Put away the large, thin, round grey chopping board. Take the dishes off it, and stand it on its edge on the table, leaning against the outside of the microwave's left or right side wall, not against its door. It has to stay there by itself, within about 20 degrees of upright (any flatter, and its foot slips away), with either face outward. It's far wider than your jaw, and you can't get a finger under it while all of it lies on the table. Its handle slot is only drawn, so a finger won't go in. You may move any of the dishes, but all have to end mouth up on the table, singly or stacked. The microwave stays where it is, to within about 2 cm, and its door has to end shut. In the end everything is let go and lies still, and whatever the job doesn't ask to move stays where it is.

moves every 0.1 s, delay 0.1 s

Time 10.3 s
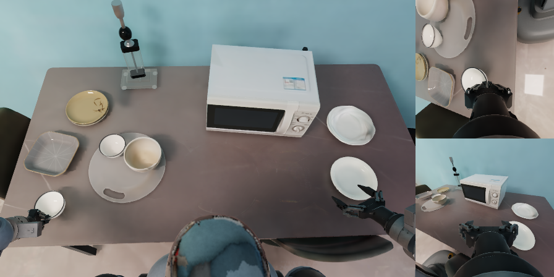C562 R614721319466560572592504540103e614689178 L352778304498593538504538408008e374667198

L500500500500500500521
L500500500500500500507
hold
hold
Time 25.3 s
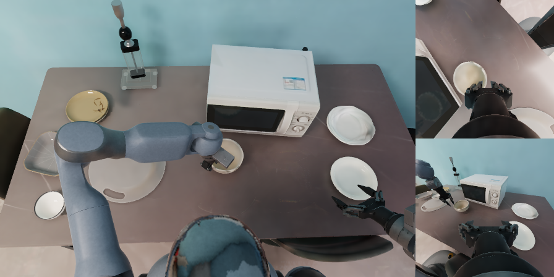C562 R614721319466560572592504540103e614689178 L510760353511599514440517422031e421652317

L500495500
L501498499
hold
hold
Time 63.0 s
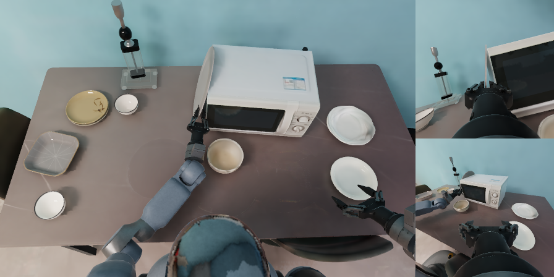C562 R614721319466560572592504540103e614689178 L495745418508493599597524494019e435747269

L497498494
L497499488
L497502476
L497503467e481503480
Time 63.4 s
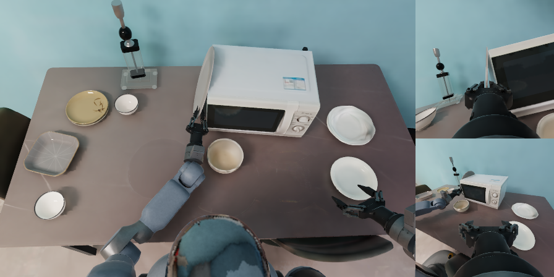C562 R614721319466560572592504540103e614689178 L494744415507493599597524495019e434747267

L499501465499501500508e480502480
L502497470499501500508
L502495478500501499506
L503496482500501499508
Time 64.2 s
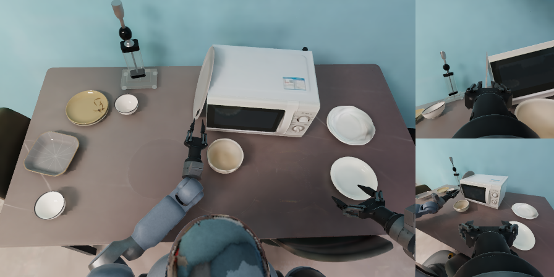C562 R614721319466560572592504540103e614689178 L493742399507493599597524495032e426749257

L501499493e492497501
L502498495
L502497495
L502498494
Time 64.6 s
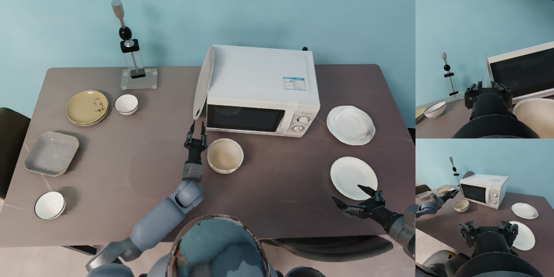C562 R614721319466560572592504540103e614689178 L493741396507493599597524495032e425748256

L502499494
L502500494
L501501496
L501502498
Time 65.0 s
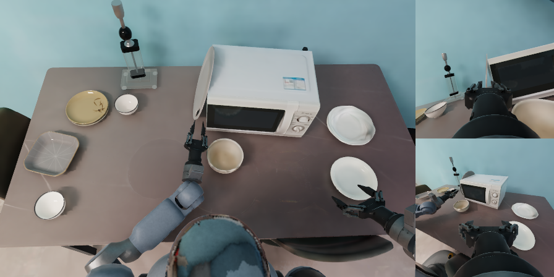C562 R614721319466560572592504540103e614689178 L493740395507493599597524495032e424748255

L501502498
L502502498
L501501499
hold
hold
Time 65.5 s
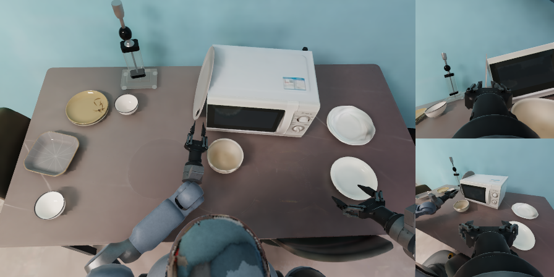C562 R614721319466560572592504540103e614689178 L494740395507493599597524494032e424748255

hold
hold
hold
hold
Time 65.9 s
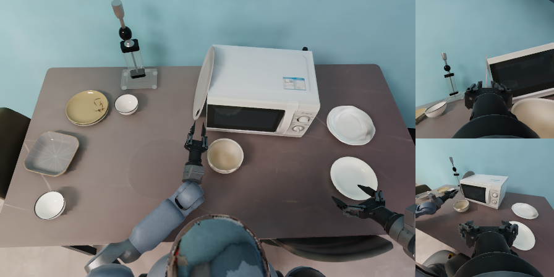C562 R614721319466560572592504540103e614689178 L494740394507493599597524494032e424748255

hold
hold
hold
hold
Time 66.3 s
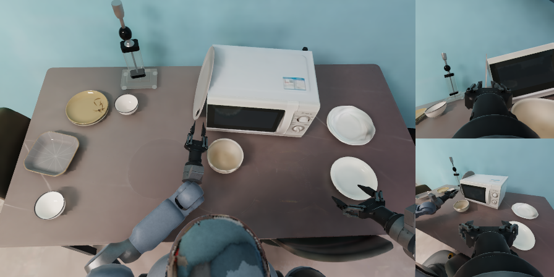C562 R614721319466560572592504540103e614689178 L494740394507493599597524494032e424748255

hold
hold
hold
hold
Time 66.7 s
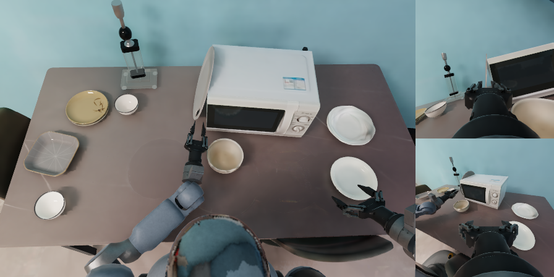C562 R614721319466560572592504540103e614689178 L494740394507493599597524494032e424748255

done
